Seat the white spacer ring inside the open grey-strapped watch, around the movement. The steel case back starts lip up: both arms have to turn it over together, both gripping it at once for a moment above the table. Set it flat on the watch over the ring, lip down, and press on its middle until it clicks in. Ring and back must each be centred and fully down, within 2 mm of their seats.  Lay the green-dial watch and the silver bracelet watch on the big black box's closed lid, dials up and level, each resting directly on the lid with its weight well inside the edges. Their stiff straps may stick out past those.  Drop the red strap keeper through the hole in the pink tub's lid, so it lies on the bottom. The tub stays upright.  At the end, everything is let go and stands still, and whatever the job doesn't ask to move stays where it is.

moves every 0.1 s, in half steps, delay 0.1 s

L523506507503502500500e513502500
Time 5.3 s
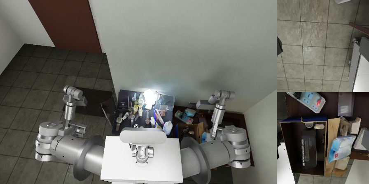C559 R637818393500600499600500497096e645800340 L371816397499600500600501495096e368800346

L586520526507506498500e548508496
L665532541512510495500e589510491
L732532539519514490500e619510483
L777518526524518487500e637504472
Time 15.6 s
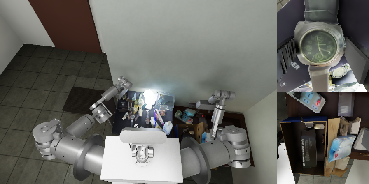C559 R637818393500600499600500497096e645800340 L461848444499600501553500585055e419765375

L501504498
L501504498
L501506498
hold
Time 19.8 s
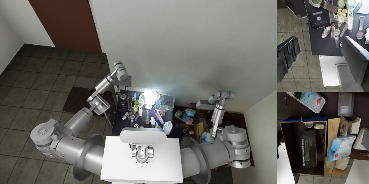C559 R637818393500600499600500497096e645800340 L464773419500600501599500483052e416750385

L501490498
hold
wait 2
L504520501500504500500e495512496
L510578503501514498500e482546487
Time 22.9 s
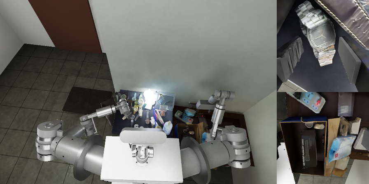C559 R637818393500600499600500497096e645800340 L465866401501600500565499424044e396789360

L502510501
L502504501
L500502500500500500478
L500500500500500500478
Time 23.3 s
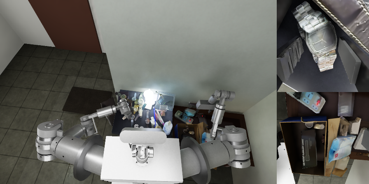C559 R637818393500600499600500497096e645800340 L465868401501600500565499424033e397789360

L500500500500500500489
L500500500500500500490
L500500500500500500490
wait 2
L501488490
L501476483
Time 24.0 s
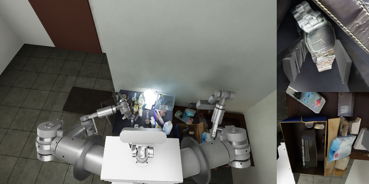C559 R637818393500600499600500497096e645800340 L466867400501600500565499424033e396789360

L501452480
L501432477
L502420491500502500490
L500412506500506500490
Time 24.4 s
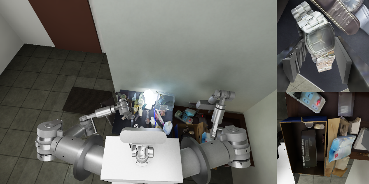C559 R637818393500600499600500497096e645800340 L465856396501600500565499424033e395789361

L495434527501518498490
L492460543501530498490
L488466548502532501490
L488466548502534501490
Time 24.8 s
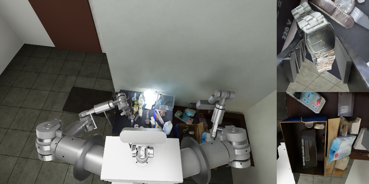C559 R637818393500600499600500497096e645800340 L464843402501600500551499414033e394783367

L492480528500518500490
L499494507
hold
hold
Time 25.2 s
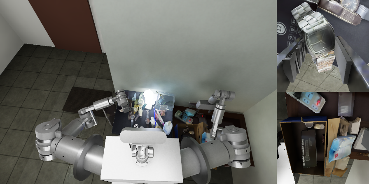C559 R637818393500600499600500497096e645800340 L463840407501600500541500409033e394779372

hold
L498502509500504500490e499496504
L494508532500514500490e500484516
L487510555499522502490e498470527
L480508570500524500490e498462533
L481504568503520500490e497466529
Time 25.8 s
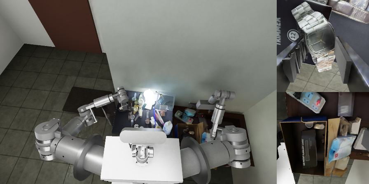C559 R637818393500600499600500497096e645800340 L461842415501600499529499404033e394775375

L485502545502512501490e500476518
L493500518e501490508
L499500504
hold
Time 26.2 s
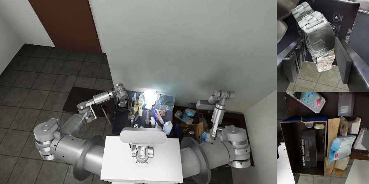C559 R637818393500600499600500497096e645800340 L459842423501600500522500402033e394771378

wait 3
L500512500
L500524500
L498524499
L498514499
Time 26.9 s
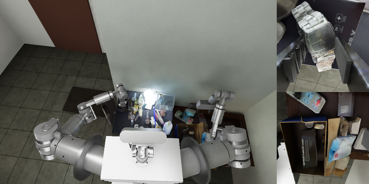C559 R637818393500600499600500497096e645800340 L459845423501600500522500402033e394772378

L500508500
L500506500
L500506500
L500504500500500500516
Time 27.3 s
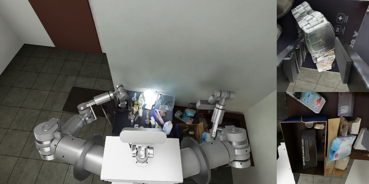C559 R637818393500600499600500497096e645800340 L458847424501600500522500402033e394772377

L500502497500500500516
L500500497500500500506
hold
hold
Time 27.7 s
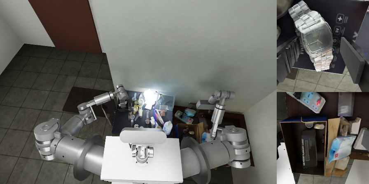C559 R637818393500600499600500497096e645800340 L459847423501600500522500402048e394772377

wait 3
L501472498500502500500
L503444497500504500500
L513446485500518500479
L522458468500530500479
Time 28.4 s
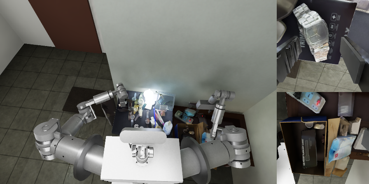C559 R637818393500600499600500497096e645800340 L459840422500600500518500402042e393771379

L525462461501534498493
L527466460501536498500
L514482478500522500500
L503494497
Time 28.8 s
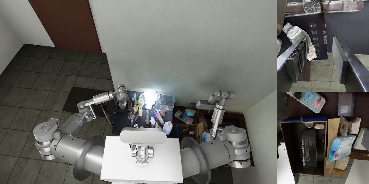C559 R637818393500600499600500497096e645800340 L464833414501600500494500400029e394770379

hold
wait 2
L535546453500502503500e525524477
L607636337499510504500e576574420
L656682233499518502500e607602368
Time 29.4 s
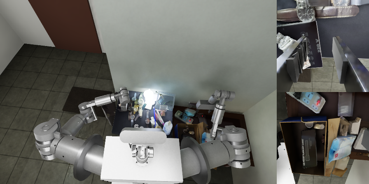C559 R637818393500600499600500497096e645800340 L475846400499600500490500400029e400775373

L594604325498514499500e563560414
L553550388497510497500e535530446
L533528436e522516468
L508506478
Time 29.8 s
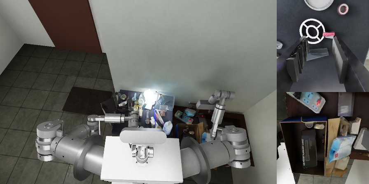C559 R637818393500600499600500497096e645800340 L490862371501600499483499402029e411785359

hold
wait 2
L499512502500494500500
L497524500500490500500
L497520500
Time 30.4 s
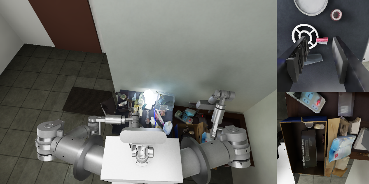C559 R637818393500600499600500497096e645800340 L490864370501600499485499401029e412786357

L498512499
L500512500
L500512500
L500510500
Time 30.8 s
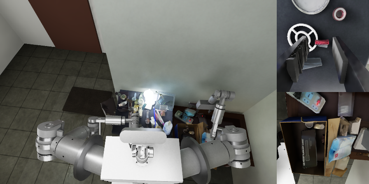C559 R637818393500600499600500497096e645800340 L490867370501600499487499401029e412787356

L500510500
L500506497
L500502497
L500502500500500500484
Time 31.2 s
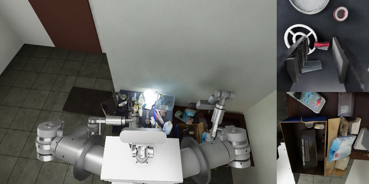C559 R637818393500600499600500497096e645800340 L490869370501600499487499401029e412787356

L500500500500500500484
L500500500500500500494
hold
hold
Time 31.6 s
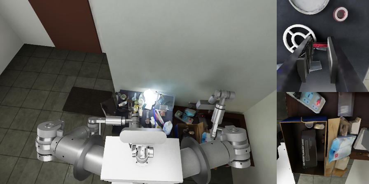C559 R637818393500600499600500497096e645800340 L490869370501600499487499401017e412787356

hold
L500500500500500500506
hold
L500496500
L500492500
L500478500
L500466500
L521460500502490494500
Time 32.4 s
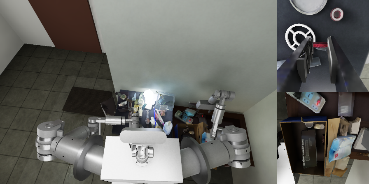C559 R637818393500600499600500497096e645800340 L490865369500600499487499401017e413787356

L541454495503480490500
L553450490502472488500
L560448491502468486500
L563448491502468486500
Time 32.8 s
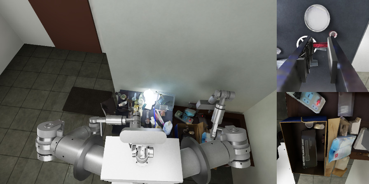C559 R637818393500600499600500497096e645800340 L499856368508600502504501400017e416786355

L562448489502468486500
L563448488503468484500
L562450489502470486500
L563450488502468486500
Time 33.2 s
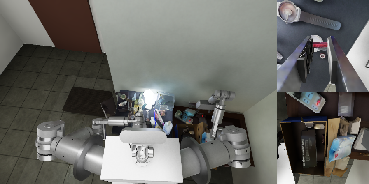C559 R637818393500600499600500497096e645800340 L513844366518598507529501404017e422785352

L563448491503468484500
L535470493502484491500e519486503
L508494496e504490511
hold
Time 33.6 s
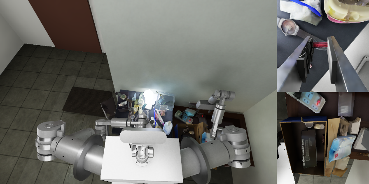C559 R637818393500600499600500497096e645800340 L523837364524596512545500411017e428783350

hold
hold
L515504492497502500500e510490503
L550516475497510500500e536464510
L581524466499516502500e562438513
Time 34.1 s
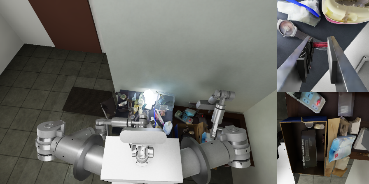C559 R637818393500600499600500497096e645800340 L526838362524596510543499410017e430780351

L585526478502514501500e573424512
L571518500503508500500e562430508
L544508513e541452504
L516500509e514482502
